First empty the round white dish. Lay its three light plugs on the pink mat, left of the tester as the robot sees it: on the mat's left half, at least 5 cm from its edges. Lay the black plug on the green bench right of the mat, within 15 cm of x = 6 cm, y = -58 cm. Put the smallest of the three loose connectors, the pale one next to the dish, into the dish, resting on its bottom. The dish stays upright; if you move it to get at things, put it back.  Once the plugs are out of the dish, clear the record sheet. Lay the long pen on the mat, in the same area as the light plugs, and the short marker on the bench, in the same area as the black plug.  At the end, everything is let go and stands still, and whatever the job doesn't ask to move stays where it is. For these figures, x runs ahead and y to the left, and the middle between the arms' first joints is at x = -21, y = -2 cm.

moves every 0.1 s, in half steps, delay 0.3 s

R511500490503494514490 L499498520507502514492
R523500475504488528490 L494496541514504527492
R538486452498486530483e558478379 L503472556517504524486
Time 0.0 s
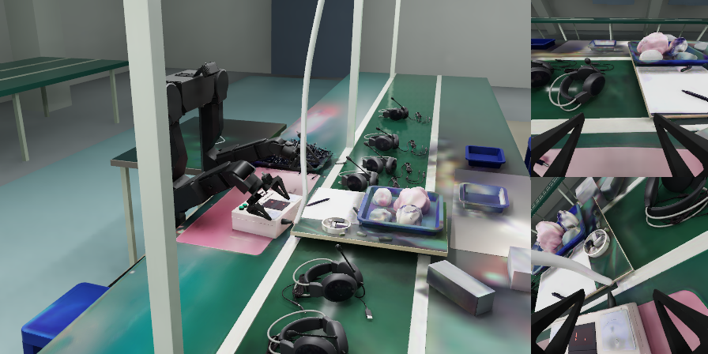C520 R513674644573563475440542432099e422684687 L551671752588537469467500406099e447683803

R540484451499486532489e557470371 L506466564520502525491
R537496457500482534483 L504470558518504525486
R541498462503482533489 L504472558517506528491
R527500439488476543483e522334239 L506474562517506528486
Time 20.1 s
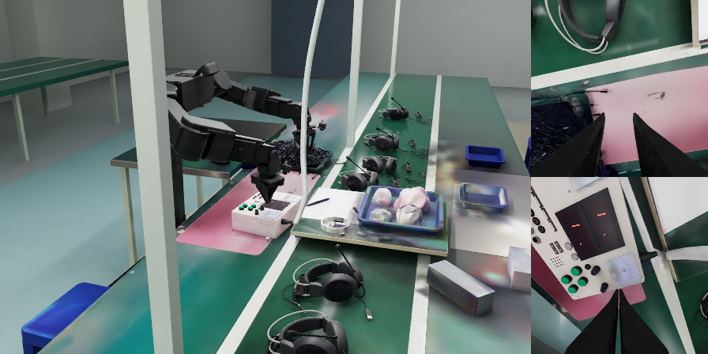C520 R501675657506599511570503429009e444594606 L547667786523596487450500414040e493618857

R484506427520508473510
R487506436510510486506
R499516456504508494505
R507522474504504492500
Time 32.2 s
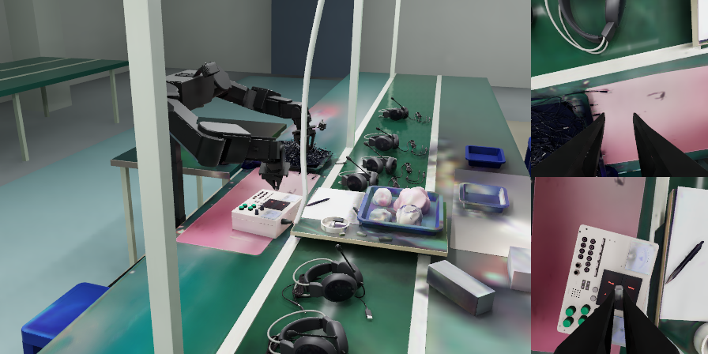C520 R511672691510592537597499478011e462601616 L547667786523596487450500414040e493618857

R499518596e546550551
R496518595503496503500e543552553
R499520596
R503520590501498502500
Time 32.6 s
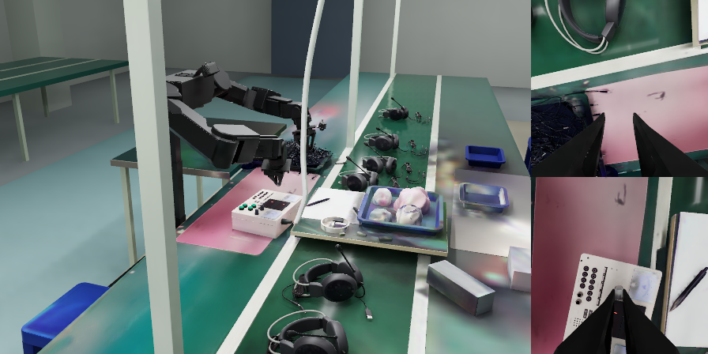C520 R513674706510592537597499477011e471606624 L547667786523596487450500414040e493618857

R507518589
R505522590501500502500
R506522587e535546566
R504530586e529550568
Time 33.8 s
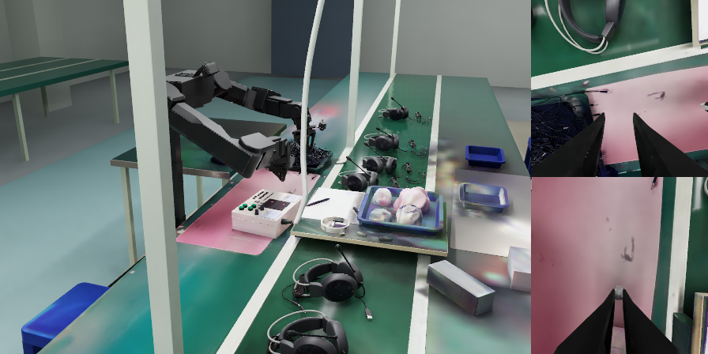C520 R518687744511591539596500473011e487624653 L547667786523596487450500414040e493618857

R489548517
R487542517e493532522
R486534520e495530521
R487530522
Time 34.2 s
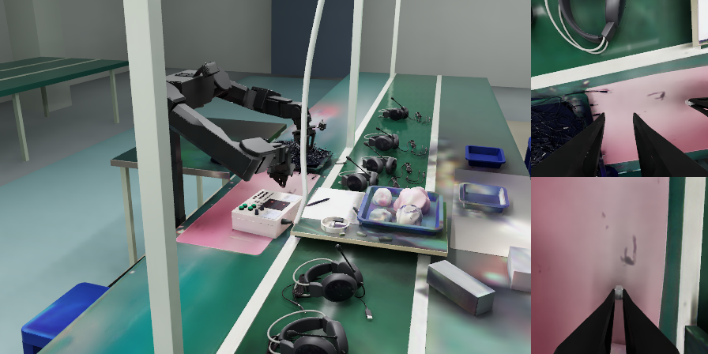C520 R519694745511591539596500472011e487628656 L547667786523596487450500414040e493618857

R493522522
R493524522
R489526521
R489522521
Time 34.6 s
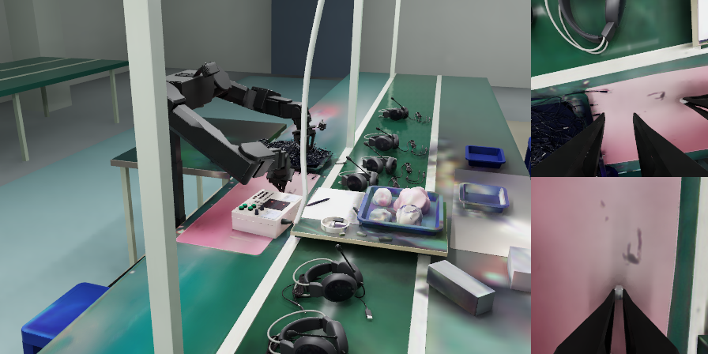C520 R518698745511592538596501472011e486631657 L547667786523596487450500414040e493618857

R488518519
R486516520
R486514520
R486514520
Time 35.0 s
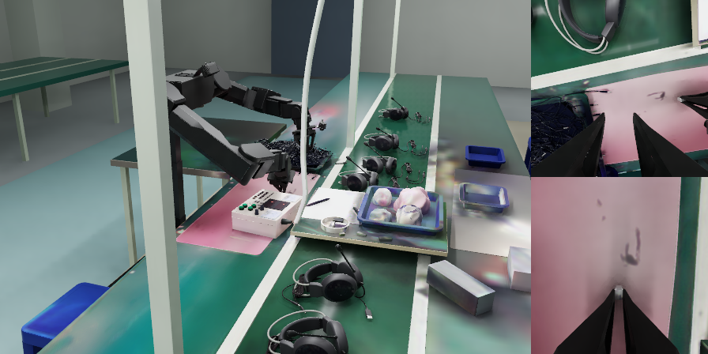C520 R519699746511592539596501471011e486632658 L547667786523596487450500414040e493618857

R487512516
R496508506500498500515
R500504500500500500515
R500502500499500498511
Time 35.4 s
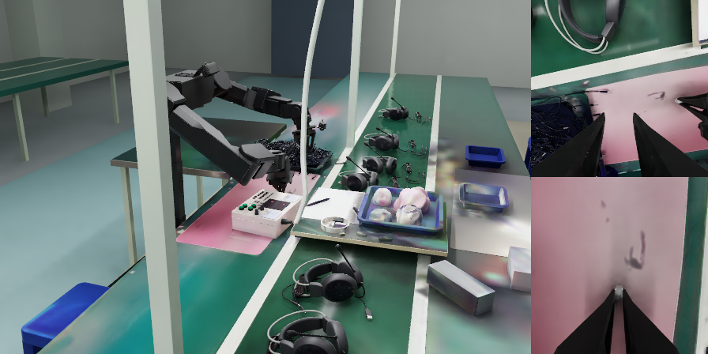C520 R517701748510592539596501473011e486633659 L547667786523596487450500414040e493618857

hold
R496500501
R496500501
hold
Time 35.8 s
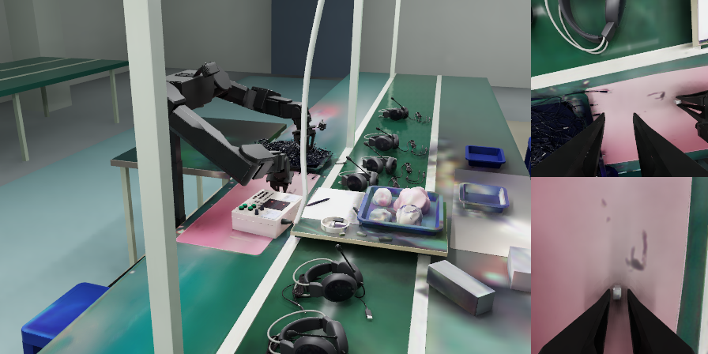C520 R518701748510592538596500473025e486633660 L547667786523596487450500414040e493618857

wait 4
R500458500
R499416498
R504390475502500499500
R519386442500502494500
R520430410498508494500e474468416
R513466406499508496500e464486419
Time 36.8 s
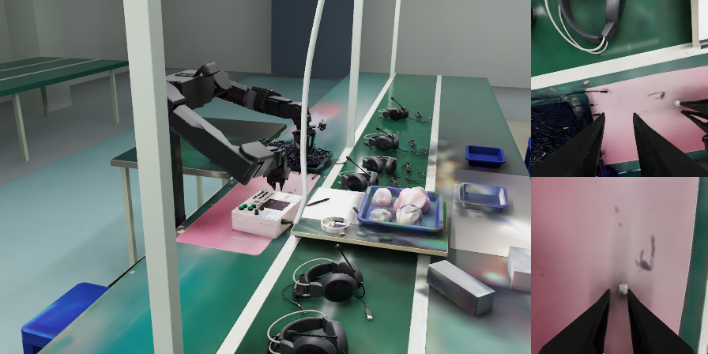C520 R514691750507592539597503476025e486630657 L547667786523596487450500414040e493618857

R505480415499506498500
R501486415496506499505
R506482413497506497505
R508478412497506497500
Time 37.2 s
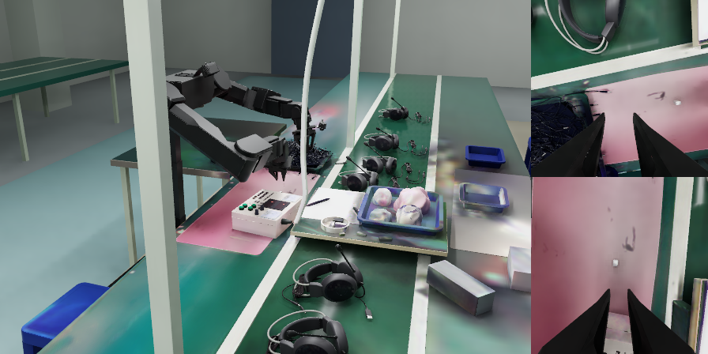C520 R515683735510592537596500474025e482624645 L547667786523596487450500414040e493618857

R513474408497508497500
R513472412497508497500e457480439
R511476413497508497500e453484442
R509478414499508496505
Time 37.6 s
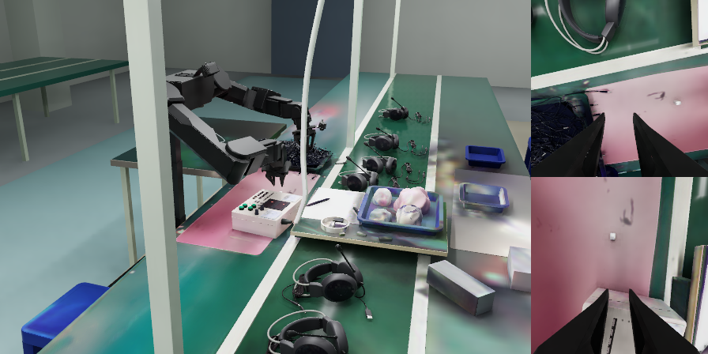C520 R513682720510594534596500472029e476622634 L547667786523596487450500414040e493618857

R505482409497506497505
R505482409497508497500
R512474410496508495500
R510472411496508495500
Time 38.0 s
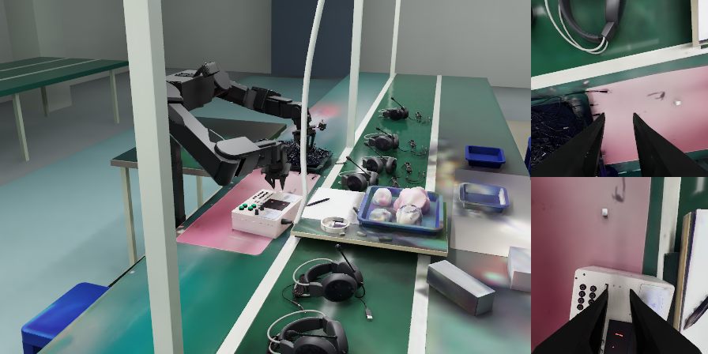C520 R512681706510594532596499471033e468619625 L547667786523596487450500414040e493618857

R510472411496508495500
R509474409496508495500
R511474409496508495500e448480462
R513474406496510495500e448482463
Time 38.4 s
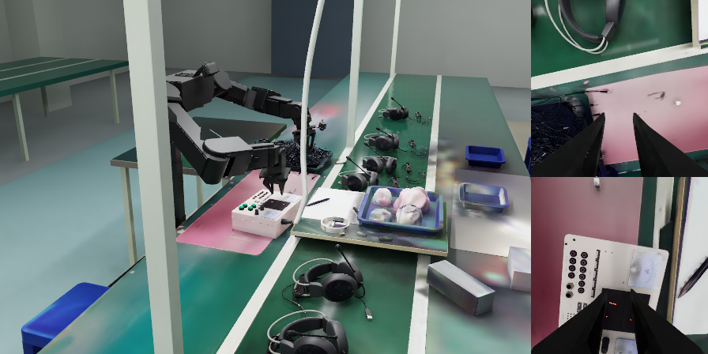C520 R511680691512595529595498469033e460615618 L547667786523596487450500414040e493618857

R514478403496512495506
R506486400495510498506
R509484401494510496500
R516476398493512494500
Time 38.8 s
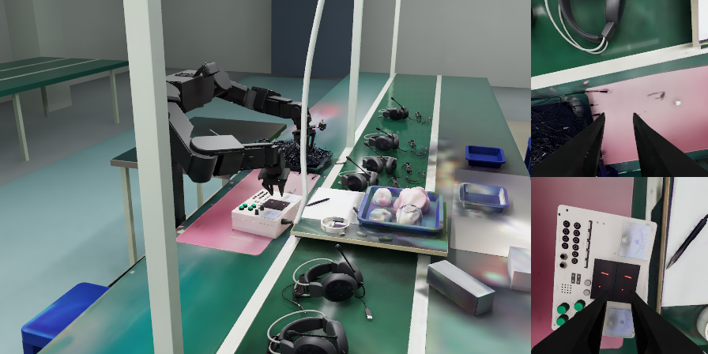C520 R510677678513595528595497469035e452611612 L547667786523596487450500414040e493618857

R516474398493512494500
R516474398493512494500
R515476396493512494500
R517474396493512494500e462486484
